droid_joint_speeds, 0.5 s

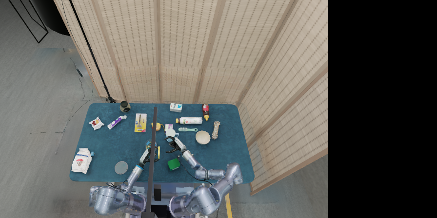R joints 33 -89 21 -98 -73 46 37, 380 -38 186, -15 99 8, 99 15 6, 83, tips -32 80 125, -43 150 130, -41 81 83, -52 85 62, -65 76 51. L joints -13 -119 -18 -70 112 64 -62, 319 15 171, 3 -94 34, 100 1 -5, 67, tips -16 83 129, -8 140 146, 11 77 95, 23 85 78, 40 86 69. Camera -98 -38 1365, 56 2 -83, 3 -100 0

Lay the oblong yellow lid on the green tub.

[-0.29, -0.32, -0.13, 0.00, -0.25, 0.25, 0.29, 0.21, 0.000, 0.000, 0.000, 0.000, 0.000, 0.000, 0.000, 0.000, 0.000, 0.000, 0.000, 0.000, 0.000, 0.000, 0.000, 0.00, 0.00, 0.00, 0.00, 0.00, 0.00, 0.00, 0.53, 0.000, 0.000, 0.000, 0.000, 0.000, 0.000, 0.000, 0.000, 0.000, 0.000, 0.000, 0.000, 0.000, 0.000, 0.000]
